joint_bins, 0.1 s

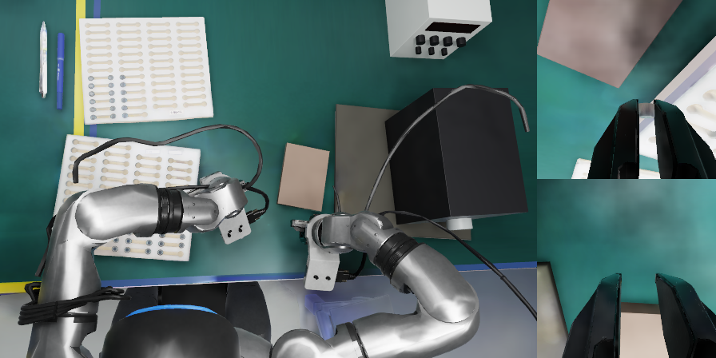R joints -88 -92 107 -23 -34 -37 40, 171 -223 57, -1 0 -100, 12 99 0, 18. L joints -100 13 -102 7 4 28 -66, 264 -43 44, 22 9 -97, -40 92 0, 8. Camera 143 -6 846, 17 -18 -97, -4 -98 17

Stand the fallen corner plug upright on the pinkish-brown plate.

128 128 128 128 128 128 128 61 129 124 126 131 131 125 129 0
